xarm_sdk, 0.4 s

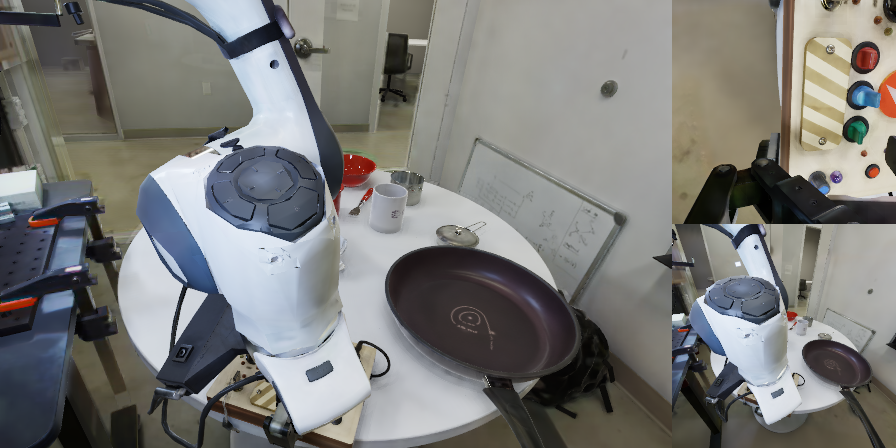R 439 -331 50, 19 20 -96, 64 72 28, 76. Camera 322 -597 474, 40 76 -51, 90 -42 7
arm.set_servo_cartesian([438.8, -330.9, 50.4, 163.9, 0.2, 138.2])
arm.set_gripper_position(736)

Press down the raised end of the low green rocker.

arm.set_servo_cartesian([474.1, -287.6, 71.3, 174.2, 4.0, 138.1])
arm.set_gripper_position(348)
